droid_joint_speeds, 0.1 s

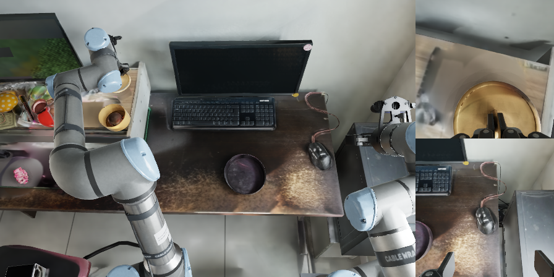R joints -72 -53 -112 -77 82 15, 373 -379 431, 49 1 -87, 1 -100 0, 88. L joints -70 -118 -74 -59 91 5, 764 456 242, 29 12 -95, 26 -96 -4, 8. Camera -115 5 1292, 49 6 -87, 3 -100 -5

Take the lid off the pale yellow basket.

[0.00, 0.00, 0.00, 0.00, 0.00, 0.00, 0.00, 0.00, -0.02, -0.05, 0.07, 0.00, 0.00, 1.00]
